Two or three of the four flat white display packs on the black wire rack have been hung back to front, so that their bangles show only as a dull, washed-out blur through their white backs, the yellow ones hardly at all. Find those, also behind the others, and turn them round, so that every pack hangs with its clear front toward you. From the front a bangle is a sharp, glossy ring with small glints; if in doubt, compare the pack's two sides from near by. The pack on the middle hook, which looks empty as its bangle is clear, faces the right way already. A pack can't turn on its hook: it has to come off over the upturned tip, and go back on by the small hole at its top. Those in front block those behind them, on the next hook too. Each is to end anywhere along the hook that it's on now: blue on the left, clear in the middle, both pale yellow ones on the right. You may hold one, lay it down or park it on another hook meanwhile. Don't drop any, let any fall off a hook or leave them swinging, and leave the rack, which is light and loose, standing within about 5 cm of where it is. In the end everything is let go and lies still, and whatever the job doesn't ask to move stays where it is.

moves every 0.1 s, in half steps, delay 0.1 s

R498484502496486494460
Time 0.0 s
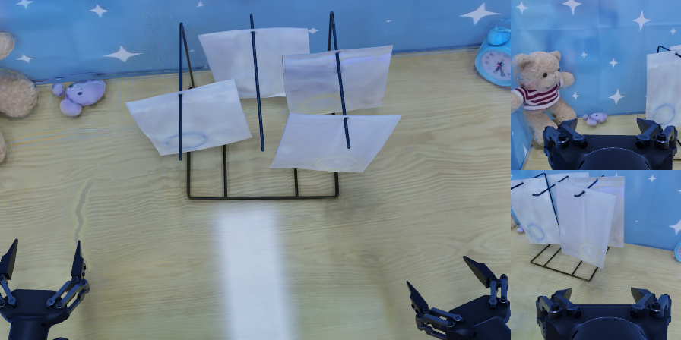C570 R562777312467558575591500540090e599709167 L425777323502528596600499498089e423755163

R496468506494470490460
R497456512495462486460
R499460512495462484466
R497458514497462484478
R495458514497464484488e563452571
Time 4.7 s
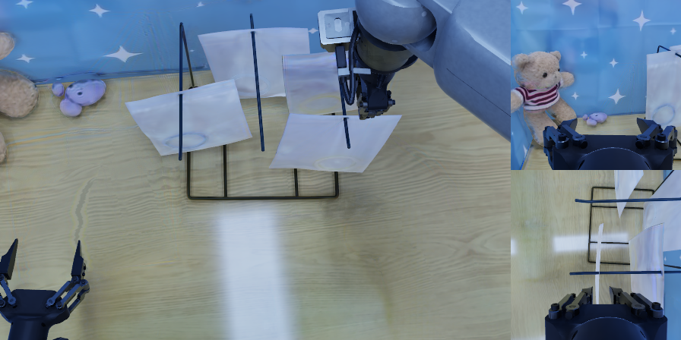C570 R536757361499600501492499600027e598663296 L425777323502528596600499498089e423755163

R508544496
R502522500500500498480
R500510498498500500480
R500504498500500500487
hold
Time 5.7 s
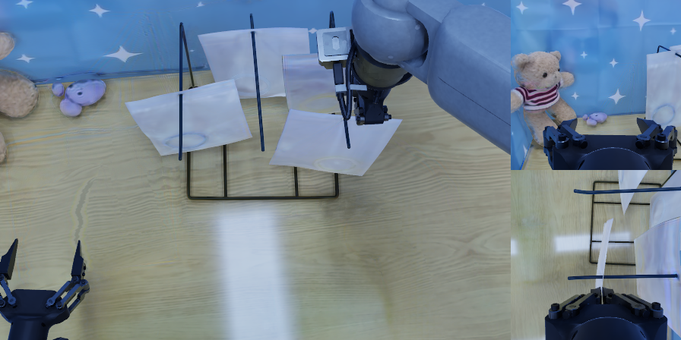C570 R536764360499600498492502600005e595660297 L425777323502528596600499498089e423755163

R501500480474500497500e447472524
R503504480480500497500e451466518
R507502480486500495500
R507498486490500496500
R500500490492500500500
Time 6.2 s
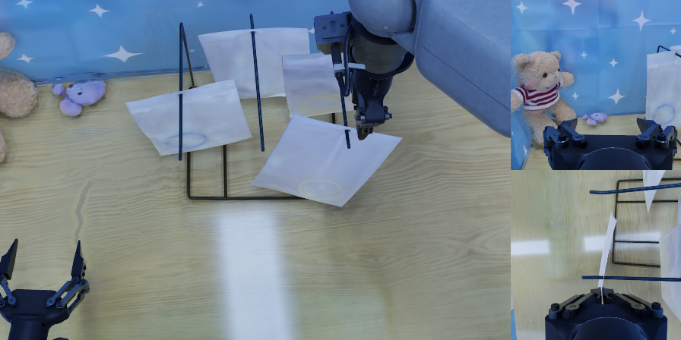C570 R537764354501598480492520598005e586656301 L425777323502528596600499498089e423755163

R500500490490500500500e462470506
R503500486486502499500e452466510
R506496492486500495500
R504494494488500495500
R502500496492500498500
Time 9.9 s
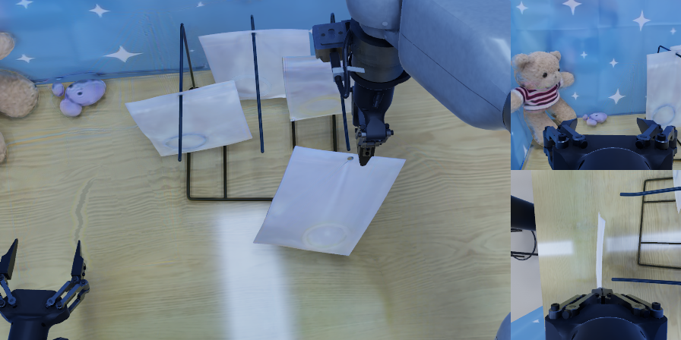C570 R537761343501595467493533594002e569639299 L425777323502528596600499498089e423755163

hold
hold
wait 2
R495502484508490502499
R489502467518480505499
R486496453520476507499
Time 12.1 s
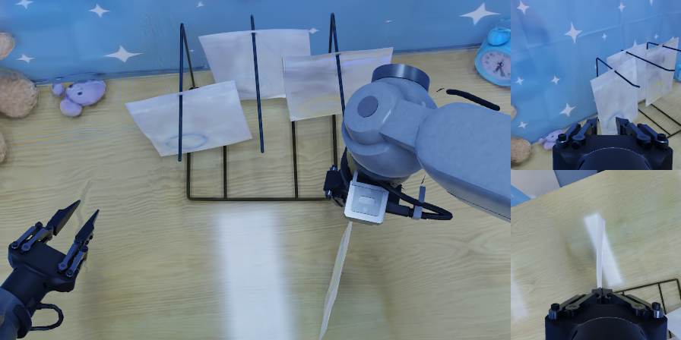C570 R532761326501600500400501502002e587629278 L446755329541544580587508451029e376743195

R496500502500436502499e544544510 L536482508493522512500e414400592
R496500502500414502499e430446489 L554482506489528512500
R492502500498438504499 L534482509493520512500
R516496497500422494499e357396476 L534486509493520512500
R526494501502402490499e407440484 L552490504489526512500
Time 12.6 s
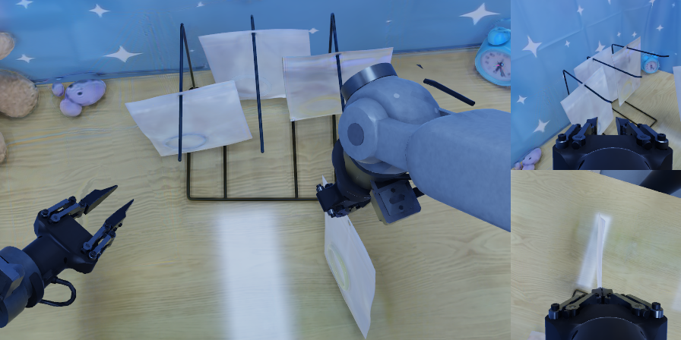C570 R529762327497600500414498448002e583626279 L459750330553552567574510433029e358722219

R520496497500422492499e448472492 L534490508494518510500
R512500495498414496499 L536494508493520512500e488422580
R508500500500406498499 L550496504489526512500
R494500502500432502499e490496502 L534494509494518510500
R478502501498456502499e444480504 L532498511494518510500
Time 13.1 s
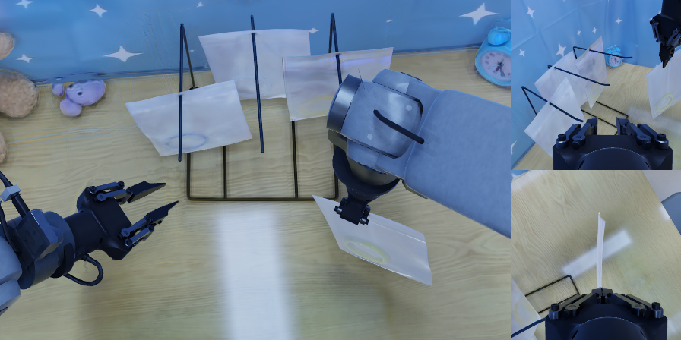C570 R530761326499600500470500405002e574621278 L473746330562560550556511418029e357705241

R472504507500468496499 L546502504490524510500
R478504507502480496499 L534498509494516508500e517436565
R470506503500480500499e456494510 L532502509494516510500e523444563
R462506504500474500499e455496514 L546506506489522512500
R474506505500480498499 L536502510494516508500
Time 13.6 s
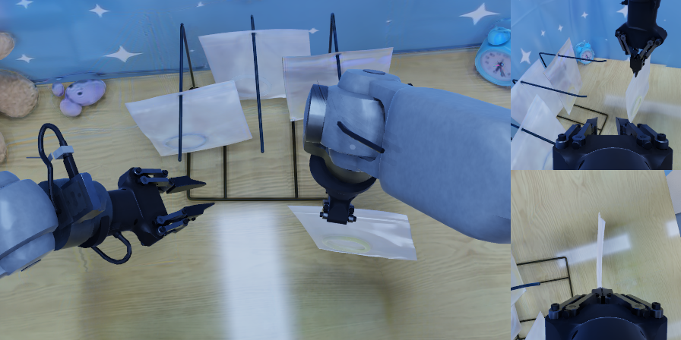C570 R524762327500600500489500401002e565619279 L485746329566568532537508407029e361693258

R470506503500480500499 L529508513494514506500
R468504505500478500499 L536512506492518508500e538452554
R466504504500480500499 L536508508494516508500e542442554
R480504503500488500499 L511504513498506504500
R492502500e514510511 L508510508496504502500
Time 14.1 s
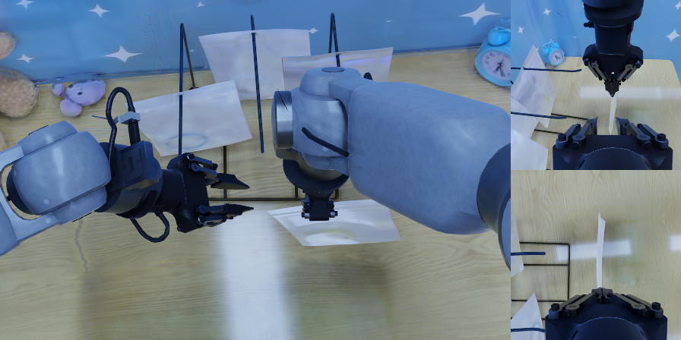C570 R518763328501600500506500400002e559619282 L497747328566573516519505402029e372683274

Re520510509 L510514502496506504500e523460519
R494502500 L512512505498506504500e527448521
L504508508498504504500
L502508506
L502506508498500500500
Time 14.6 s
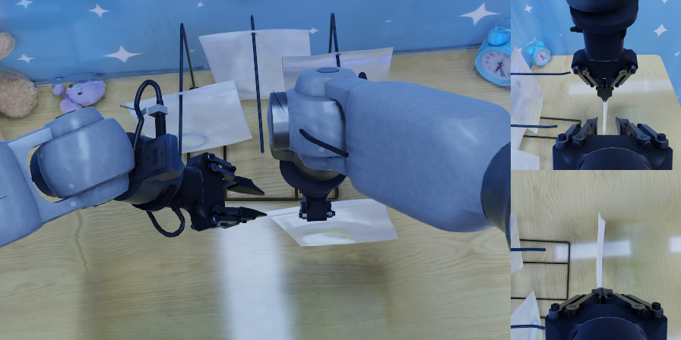C570 R517763328501600500507500400002e561621283 L501750327565576508510502401029e379675280

L502506508498502500500e520454507
L502506508498502502500e524444507
L497506512
L498504510498498500500
L496502510e506480498
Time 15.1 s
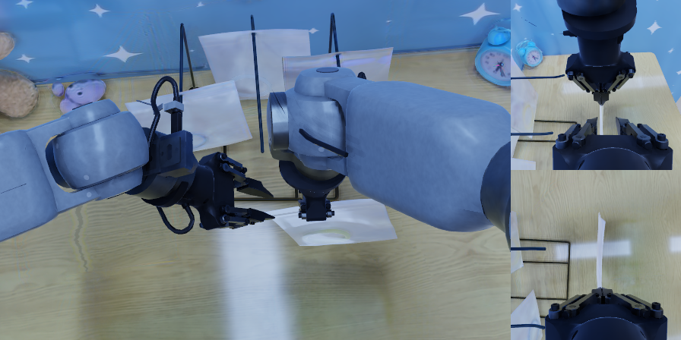C570 R517763328500600500507500400002e561621283 L504751326564577505506501400029e383669282

L491502512e502482496
L489500514502494500500
L491500512500494500500
L492500510
L496498506
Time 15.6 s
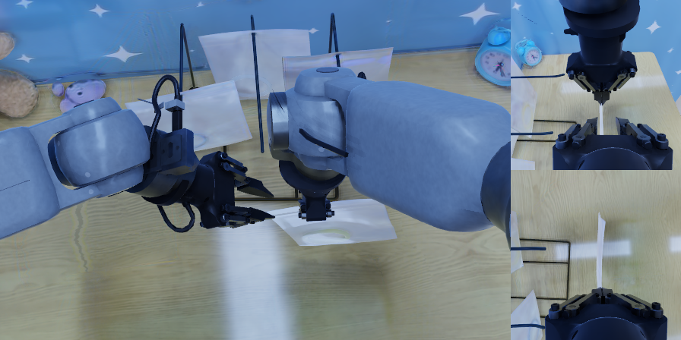C570 R517763328500600500507500400002e561621283 L504751326564577504506501400029e384667282

L496500506
L498500504
hold
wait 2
L514518503
L524534503
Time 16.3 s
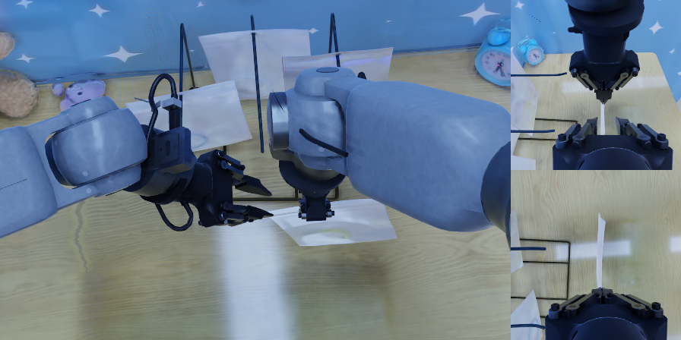C570 R517763328500600500507500400002e561621283 L504752328564577506508501400029e385667283

L528540497
L522532499e525496517
L518524499e525486515
L512520501
L510516500
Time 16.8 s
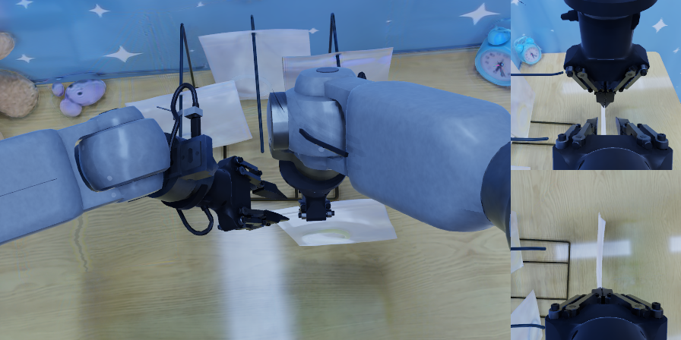C570 R517763328500600500507500400002e561621283 L509759328564577505508501400029e390667287

L512514501
L512514499e516490509
L512514499e518486507
L508512500
L504508500
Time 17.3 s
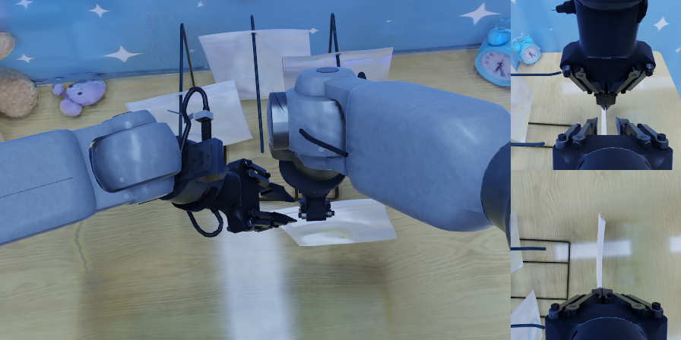C570 R517763328500600500507500400002e561621283 L511762328564577505507500400029e393667289

L504504498500500498472
L502504496500500498472
L500502496500500500482e504494500
Le506492500
L500502496
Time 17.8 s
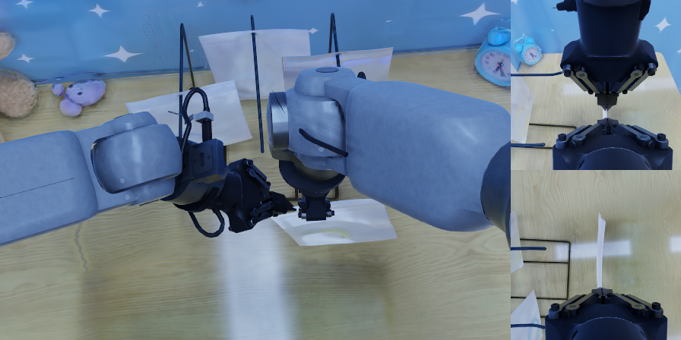C570 R517763328500600500507500400002e561621283 L512762328564576506508501400002e394667289

hold
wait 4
R500500500500500500514
R500500500500500500509
R500500500500500500507
hold
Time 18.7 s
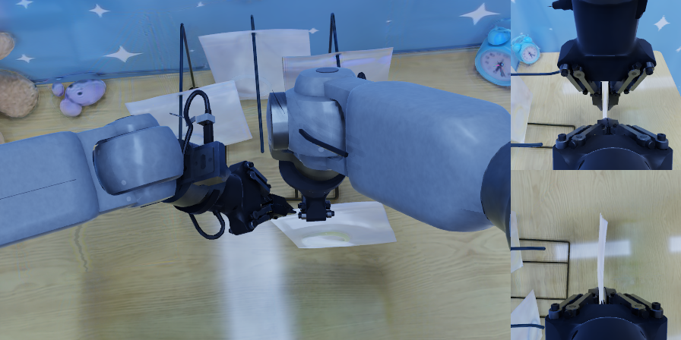C570 R517763328500600500507500400010e561621283 L512763328564577505508501400002e394666289

hold
hold
R500494500500500500516
R500488500500500500516
R500460502500500500512
R500436502
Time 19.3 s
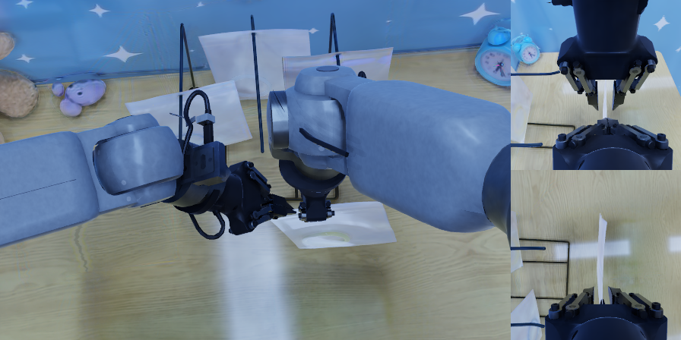C570 R517760327500600499507499400026e561620282 L512763328564577505508501400002e393665289

R503436532 L470498499500500504499e491482488
R504448554 L440496495500500508499e473472473
R503460558 L432496495500500508499
R507472562 L432498493500500508499
R509482568e503520530 L426498493500500510499
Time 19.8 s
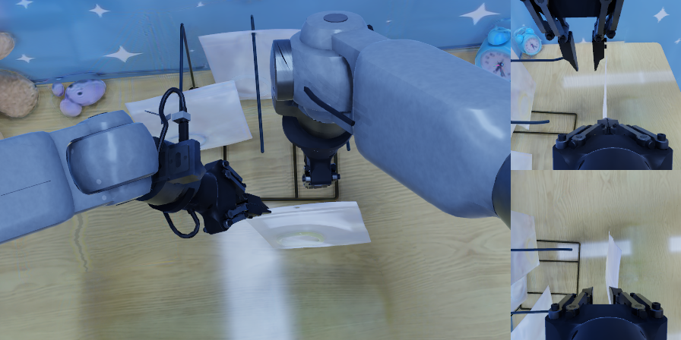C570 R517748336500600500508500400026e561618279 L502762327561579505508501400002e389662285

R509486566e506524534 L430498495500500510499
R503492564 L432496497500500508499
R503496568 L428496497500500508499
R505500566 L432496499500500508499
R507506566e496536542 L432496497500500510499
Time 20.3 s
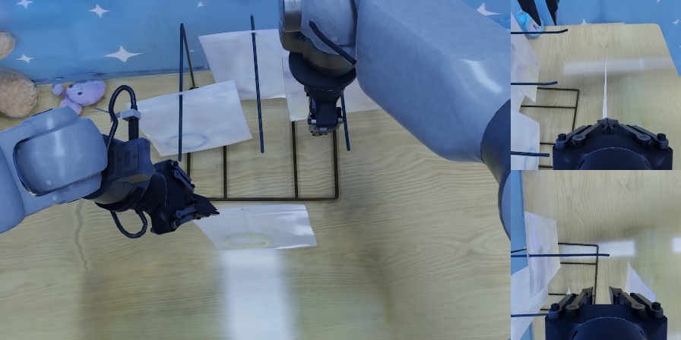C570 R519745354500600500507500400026e560624288 L483761327554584505508501400002e381658275

R509508570e498542546 L428496497500500510499
R503510564 L432496499500500508499
R505512566 L432498499500500508499
R505516566 L432496499500500508499
R505516562 L436496499500500508499
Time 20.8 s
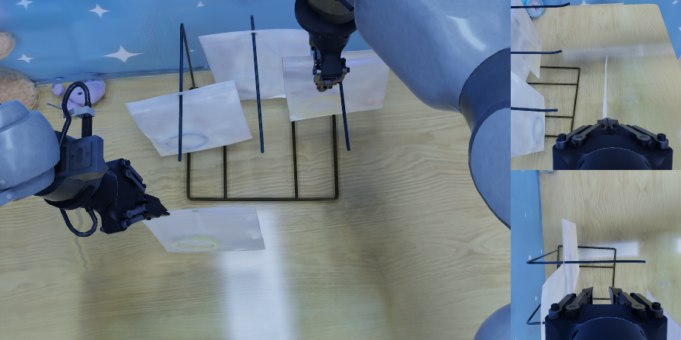C570 R521746369500600500507500400026e557631296 L467760326549587504507501400002e376655269

R504514536e501534528 L460496502
R505512528e505530522 L468498503500500504499
R499512528 L466498500
R501514530 L466498500500498504499
R499512522 L472498501
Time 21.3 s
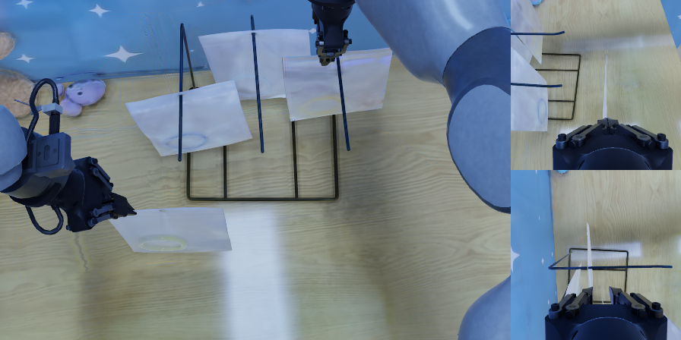C570 R523749379500600500507500400026e556639303 L457759326545589504507501400002e374653264

R499510516 L476500499500500504499
R499508514 L480500499e502488494
R499506512 L484498501
R499506512e506518510 L486500501500500502499
R500506510e508518510 L486500499
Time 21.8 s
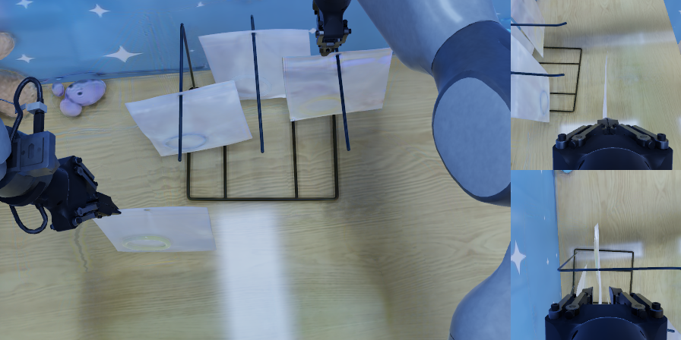C570 R523750384501600500507500400026e554643306 L453759326544590504508501400002e373652261

R498508510 L484500499500500504499
R500506506 L488500499
R500504502 L492500500
L496502500
hold
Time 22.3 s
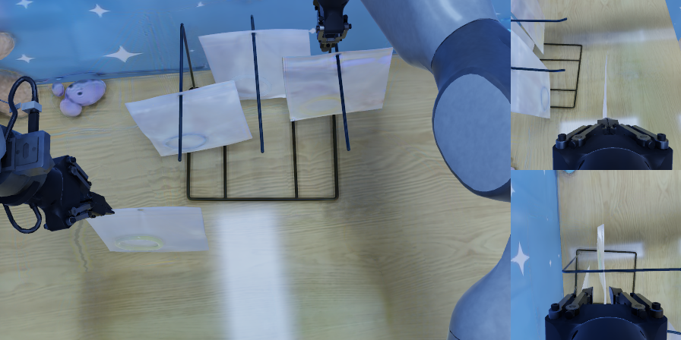C570 R523751385501600500507500400026e555645307 L450758326542591504508501400002e373651261

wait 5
R500510494
R503520486
R503540488
R502552494
R502554496
R502548494
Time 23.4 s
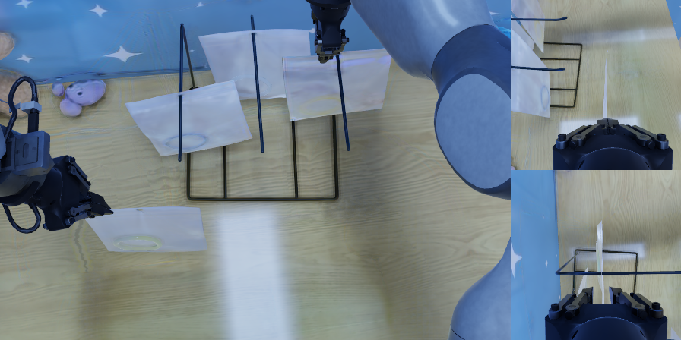C570 R523759384501600501508501400026e555647308 L450759326542591504508501400002e373651261

R502524498500500500481
R500508498500500500481
R500500500500502500486
Re510506500
Re510504500
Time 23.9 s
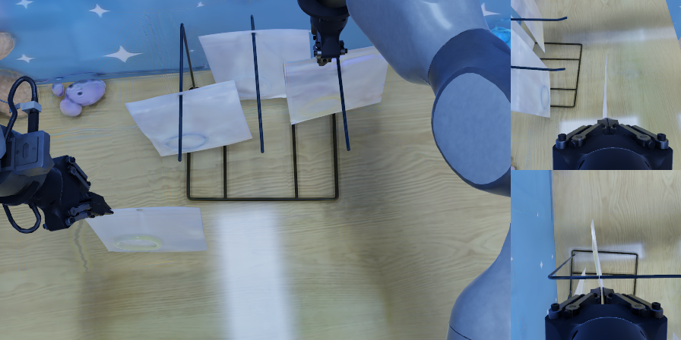C570 R523764384501600500508500400004e556649309 L450759326542591504508501400002e373651261

hold
hold
R503500488
R503500476
R504498456
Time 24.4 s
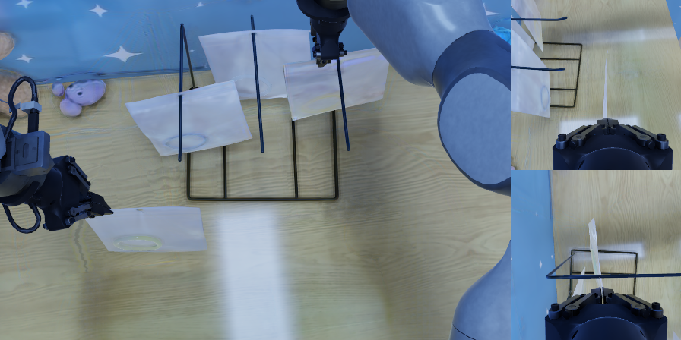C570 R523764381501600500507500400004e558648308 L450759326542591504508501400002e373651261

R504496444
R505496432
R507496428
R507498426488500501500
R505498430478500499500
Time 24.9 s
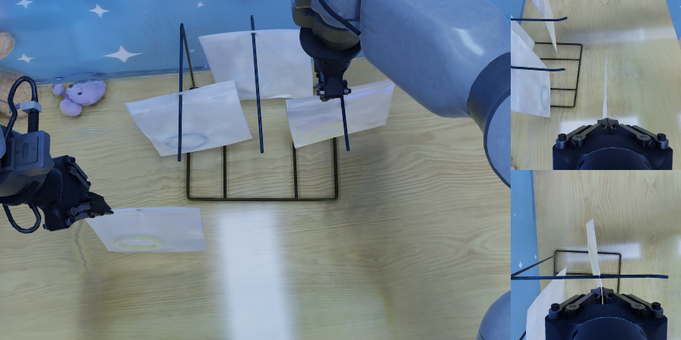C570 R524764365500600497507497400004e564642303 L450759326542591504508501400002e373651261

R506498458482500499500
R501498468486498499500
R504500466484500497500
R501502468486500497500
R501502476490500500500
